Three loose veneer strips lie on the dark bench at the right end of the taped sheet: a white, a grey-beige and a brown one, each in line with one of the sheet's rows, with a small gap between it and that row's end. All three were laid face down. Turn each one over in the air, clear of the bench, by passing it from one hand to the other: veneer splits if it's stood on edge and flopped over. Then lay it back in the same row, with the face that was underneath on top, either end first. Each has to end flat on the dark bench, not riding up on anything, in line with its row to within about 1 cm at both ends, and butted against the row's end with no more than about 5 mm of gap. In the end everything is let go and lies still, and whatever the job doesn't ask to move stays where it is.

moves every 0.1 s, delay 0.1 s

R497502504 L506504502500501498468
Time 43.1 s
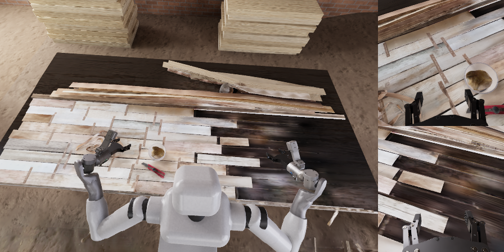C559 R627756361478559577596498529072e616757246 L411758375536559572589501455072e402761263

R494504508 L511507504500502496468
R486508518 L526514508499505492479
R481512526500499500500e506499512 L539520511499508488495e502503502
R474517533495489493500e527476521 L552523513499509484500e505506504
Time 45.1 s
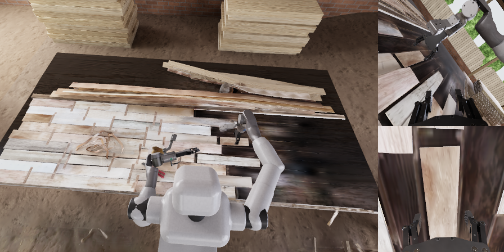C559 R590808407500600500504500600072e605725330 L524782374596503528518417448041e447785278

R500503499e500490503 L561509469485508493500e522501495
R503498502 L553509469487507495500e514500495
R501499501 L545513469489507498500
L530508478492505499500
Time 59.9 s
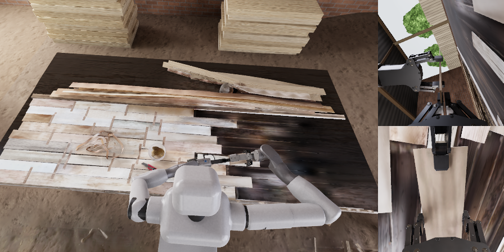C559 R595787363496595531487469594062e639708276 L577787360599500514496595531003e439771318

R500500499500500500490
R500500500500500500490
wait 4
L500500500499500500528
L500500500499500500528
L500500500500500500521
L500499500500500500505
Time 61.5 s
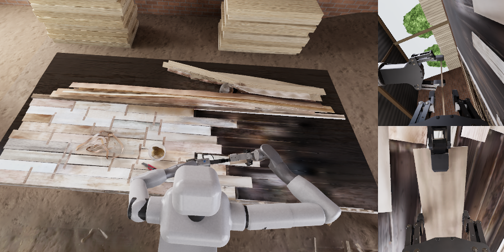C559 R596788364496595530487470594062e638707280 L572787360599500514496595530030e433770316

R501503530494504498490 L443501490
R495504540492505497490 L438502490
R492506545492506497490 L438500490
R489509547492506497490 L438500490
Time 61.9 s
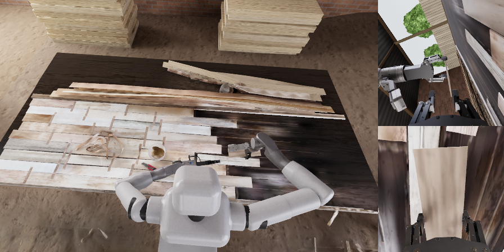C559 R595790379501598520493480598062e632704298 L547787356599500514496595530030e415764310

R489511545491507496490 L438501491
R487514543491506496490 L455502493
R486517543491506497490 L472502496e484490485
R488525538492506498490 L489499497e494498491
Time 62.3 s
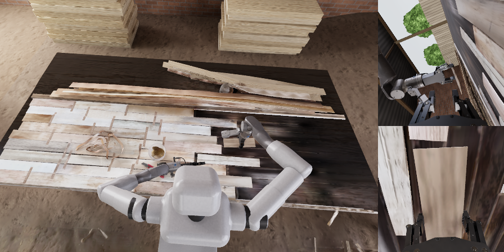C559 R590795396506600506502494600062e616705321 L529787354599500514496595530030e402756304

R488530535493506497490 L497500499
R492534522495504498490
R495535513
R500527504
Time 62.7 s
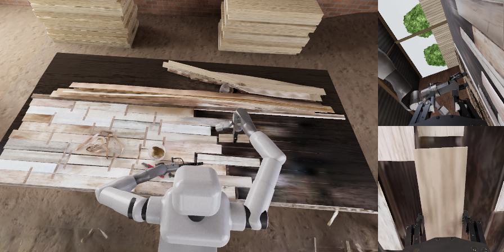C559 R587806407509600500506500600062e601712334 L528787353599500514496595530030e401756302

R499518500
R499508500
R499502500e498496501
Re499495501
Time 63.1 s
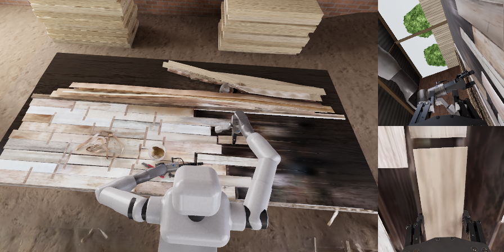C559 R586813407508600499507501600062e598717336 L528787353599500514496595530030e401756302

R502498502
R501499502
hold
hold
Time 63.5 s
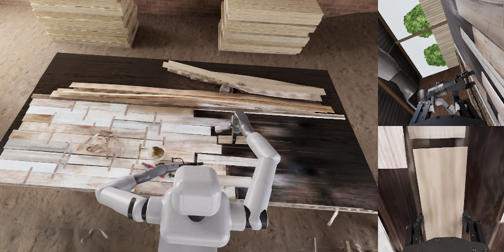C559 R587812407509600499507500600062e597716336 L528787353599500514496595530030e401756302

hold
R500502500
R500504500
R500505500
R499505499
R499505500
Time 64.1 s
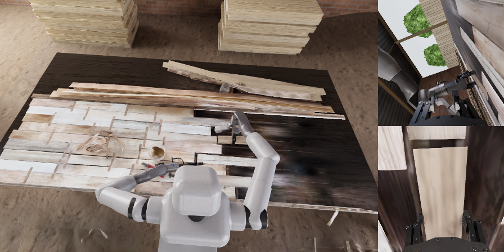C559 R586813407509600499507500600062e597717336 L528787353599500514496595530030e401756302

R499505500
R499505500e497496501
R499504500e497496502
R502501501
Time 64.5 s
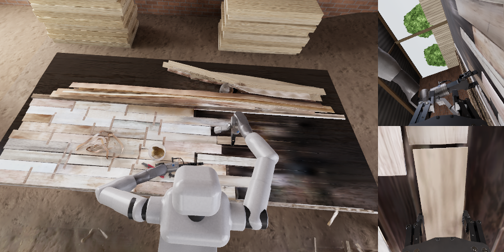C559 R585815407508600499507500600062e596717336 L528787353599500514496595530030e401756302

R500501500
R498501500
R497501500
R496501500
